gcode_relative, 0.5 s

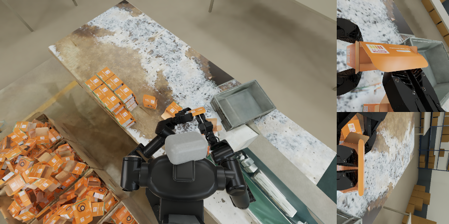R 437 -136 231, 91 28 -31, 32 -94 11, 3. L 458 -98 159, 51 -62 -60, -86 -33 -38, 46. Camera -9 51 1334, 37 2 -93, 4 -100 -1

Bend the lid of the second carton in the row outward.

T1 G91 G1 X22.9 Y7.9 Z10.4 A0.0 B0.0 C0.0 S2.7
T2 G91 G1 X0.0 Y0.0 Z0.0 A0.0 B0.0 C0.0 S43.8
